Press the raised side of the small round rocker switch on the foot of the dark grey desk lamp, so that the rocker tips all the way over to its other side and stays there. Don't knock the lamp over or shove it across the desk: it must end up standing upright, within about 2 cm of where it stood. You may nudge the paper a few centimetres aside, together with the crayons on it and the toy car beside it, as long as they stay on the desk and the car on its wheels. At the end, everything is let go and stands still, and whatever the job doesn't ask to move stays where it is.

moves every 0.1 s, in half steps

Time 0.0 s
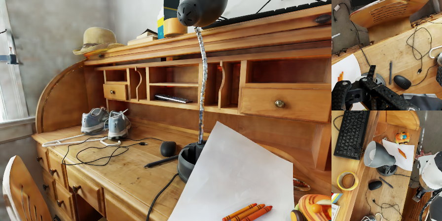C512 R467458338484599504450489586089e371388284

R508520508493498494460
R516542517488494488460
R532580534477490475460
R544610549466486466460
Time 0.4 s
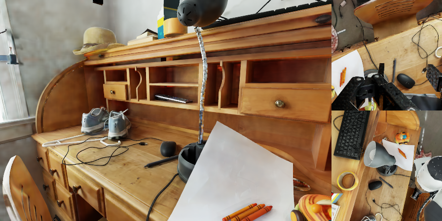C512 R469462339488599500447494585066e371388285

R554628560460486461460
R558634565459484459460
R564632564458484457460
R570628562460484456465
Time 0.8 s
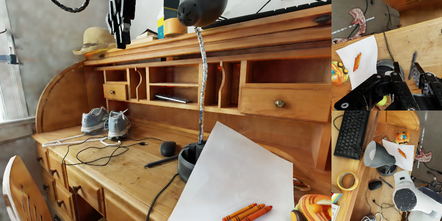C512 R477482349509597479442522578026e377389293

R574624562461484458475
R579622564461484458485
R584620566462484457495
R592618570462484457500
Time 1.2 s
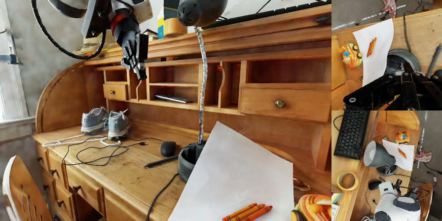C512 R487503357534585460443553563000e389393308

R599610569462484457500
R603606569465486458500
R603596563467488462500
R603586554467488462500
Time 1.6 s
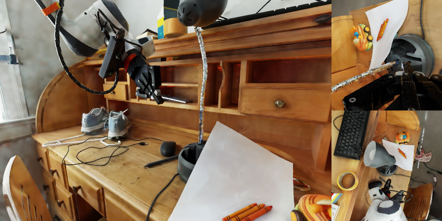C512 R498520365553569450450573547000e401404323

R600570542470490465500
R597556535473492466500
R585540527477494471500
R578528521480494474500
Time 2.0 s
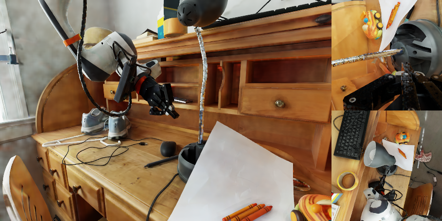C512 R509530369564555446458584534000e408416335

R563514517484496478500
R551506513489498483500
R537496510492498486500
R525490509495500489500
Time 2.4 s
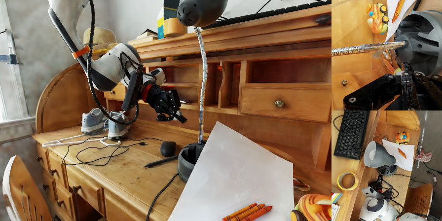C512 R515534370567549444461587530000e411422339

R518486507496500491500
R515486505497500493500
R512486503497500493500
R512488503497500493500
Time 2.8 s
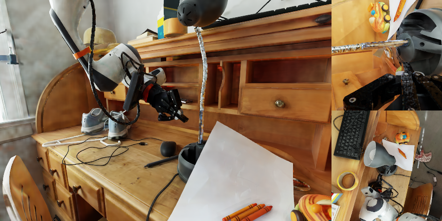C512 R516533370568548444462588529000e411423340

R510490502498500494500
R506496504
R503498503
R503500501
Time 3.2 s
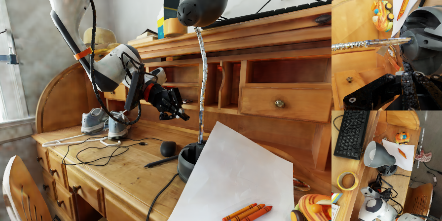C512 R517532371569545443465589528000e411423341

hold
hold
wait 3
R523510482503502501500
R544518464503506503500
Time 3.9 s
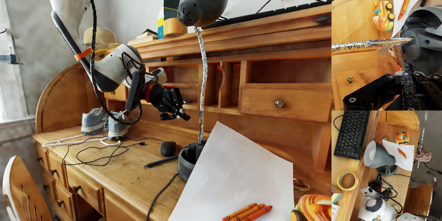C512 R518532370569545443465590528000e411424341

R544520466503506503500
R558530463504506505500
R567536463507506506500
R553532476505504507500
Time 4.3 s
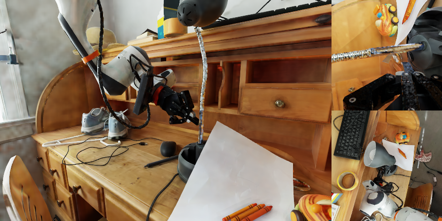C512 R524533364567544440467590530000e414426340

R551534472506506508500
R545534472507508510500
R535530479507506510500
R530532479507506512500
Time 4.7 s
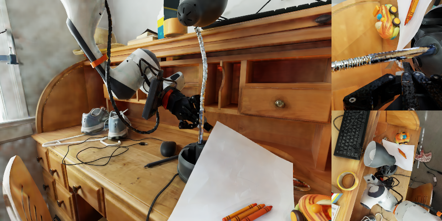C512 R532536358565545439469589532000e419431339

R524532479505506513500
R518528486505506513500
R513530490505504511500
R511530495505502511500
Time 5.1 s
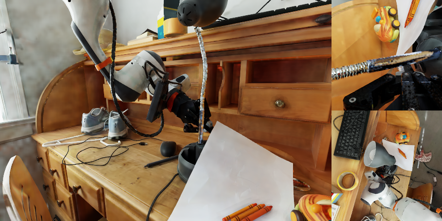C512 R535539356563546437469589533000e421433339

R506532498505500511500
R503532501505500511500
R501532502506500508500
R501530502506500508500
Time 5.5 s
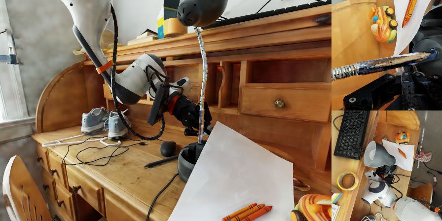C512 R535541355563546437468589533000e422434339

R498530501506500508500
R498530501506502508500
R498526501506502508500
R499522503505502507500
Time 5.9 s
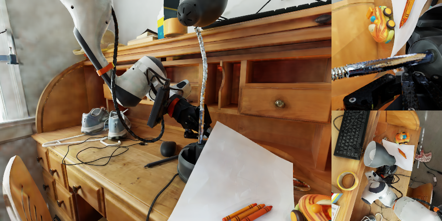C512 R535543355563546437467589533000e422435339

R498520501507502506500
R498520501507502506500
R496520502506502508500
R496520502506502508500
R498520501505502507500
R498518501505500507500
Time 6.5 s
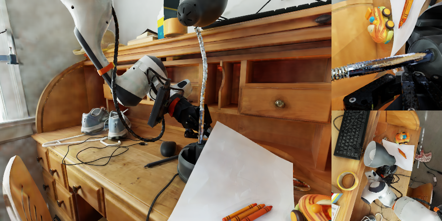C512 R535543355562547437467588534000e422436339

R496518502503498507500
R497502503502498506500
R497486503502498506500
R484470520502494504500
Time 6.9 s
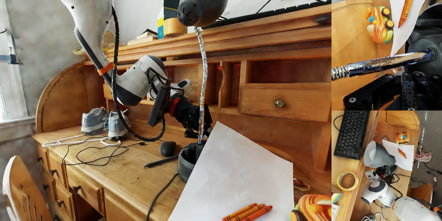C512 R535543356562548438467588535000e422435340

R471454534499490503500
R444442547496486502540
R418434558495482498540
R400434555493482499540
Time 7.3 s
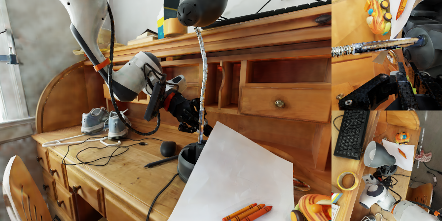C512 R531540364565549442465587534018e418432341

R391434546492484497540
R400438529491488495540
R410444518493492494540
R431452505495494493540
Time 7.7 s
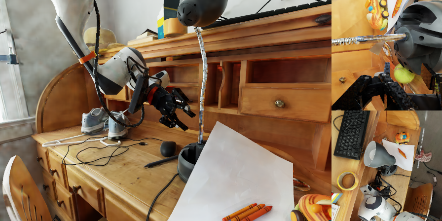C512 R518535372568548444462588530056e411426342

R447458498495496493538
R465464489498498494529
R477466486498498494519
R483468485498498494510
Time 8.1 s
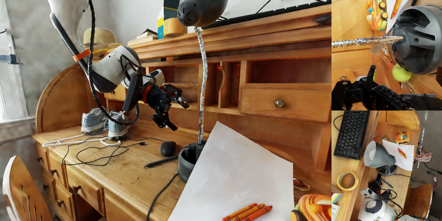C512 R514534373568548445462588530089e409424342

R484470487498498494500
R486470488497498493500
R486470488497498493500
R485474489
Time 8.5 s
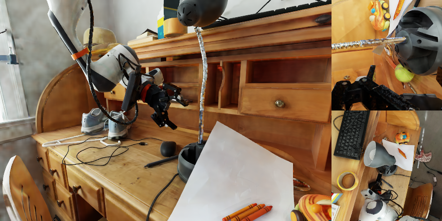C512 R514533373569546445464589529089e409423342

R488482492
R491490495
R497496497
R502502499
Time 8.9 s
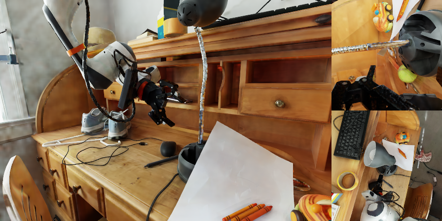C512 R512530371570545445465589528089e408420340

R504504500
R505506502
R505504502
R505504502
R505504502
R505504502
R505504502
R505504502
R505504502
R505502502
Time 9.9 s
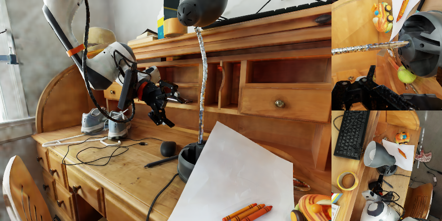C512 R512530371570545445465589528089e408420340

R506502504
R505500502
hold
hold
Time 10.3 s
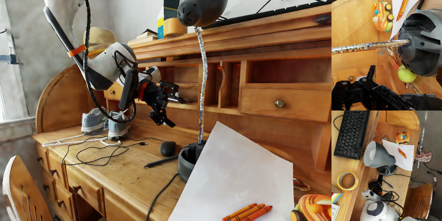C512 R513530372570545445465589528089e408421340

hold
hold
hold
hold
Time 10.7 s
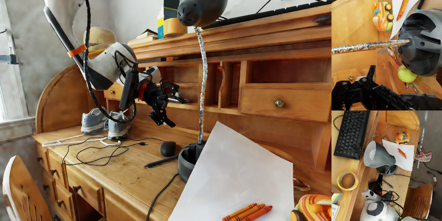C512 R513530372570545445465589528089e408421340

hold
hold
hold
hold
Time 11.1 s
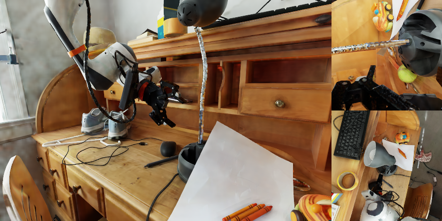C512 R513530372570545445465589528089e408421340

hold
hold
hold
hold
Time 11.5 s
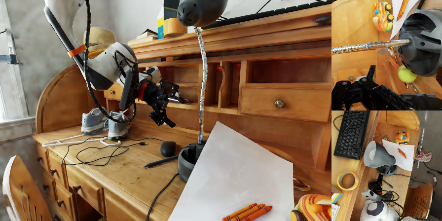C512 R513530371570545445465589528089e408421340

done
